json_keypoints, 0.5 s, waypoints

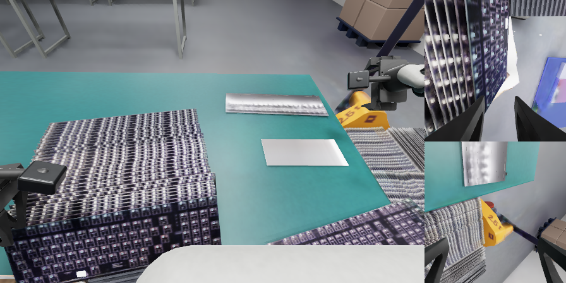R 586 -383 158, 71 0 -71, 71 0 71, 89. L 190 368 149, -26 -7 -96, -95 -17 27, 29. Base. Camera 65 60 481, 70 -1 -72, 0 -100 1
{"right": {"points": [501.0, -382.6, 243.1, 547.5, -382.9, 119.7, 624.5, -382.7, 197.0]}, "left": {"points": [221.8, 376.7, 264.9, 167.4, 363.6, 156.0, 213.4, 372.0, 142.8]}, "base": [0.0, 0.0, 0.000]}

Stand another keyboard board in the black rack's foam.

{"right": {"points": [501.0, -382.3, 243.0, 547.2, -382.7, 119.4, 624.8, -382.6, 197.3]}, "left": {"points": [216.8, 378.9, 299.4, 172.0, 367.3, 185.9, 220.5, 376.5, 176.9]}, "base": [-0.2, 0.0, 0.000]}
